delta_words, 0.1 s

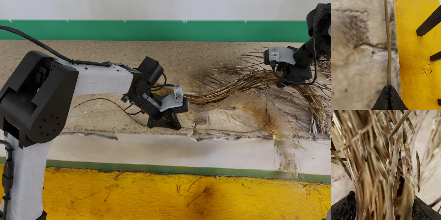R 342 586 495, -26 96 11, 14 -7 99, 51. L 7 632 352, 65 71 -26, -12 -23 -96, 2. Camera 646, -4 83 55, 100 5 0

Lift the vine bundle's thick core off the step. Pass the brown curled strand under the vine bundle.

R left 12 up 81 near 11 tipaway 3 tipleft 2 close 36 L right 1 up 9 away 3 tipaway 1 ccw 2 tipright 1 close 2
